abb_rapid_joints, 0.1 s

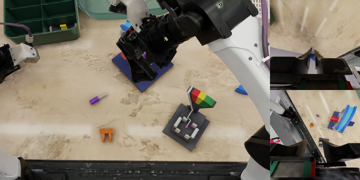R joints 40 108 130 -85 -26 -10, 246 -8 295, 2 59 -81, 83 -46 -32, 62. L joints 16 107 77 -60 2 80, 314 424 58, 1 -3 -100, -90 -43 1, 15. Camera -2 -2 848, 33 1 -94, 1 -100 -1
T_ROB_R: MoveAbsJ [40.2,107.8,129.7,-85.1,-25.6,-9.6], vmax, fine, tool0;
T_ROB_R: g_MoveTo 61.7;
T_ROB_L: MoveAbsJ [15.8,106.7,77.3,-60.1,1.9,80.5], vmax, fine, tool0;
T_ROB_L: g_MoveTo 14.9;

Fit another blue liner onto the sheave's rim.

T_ROB_L: MoveAbsJ [12.5,98.3,71.7,-56.9,3.7,82.8], vmax, fine, tool0;
T_ROB_L: g_MoveTo 0.0;
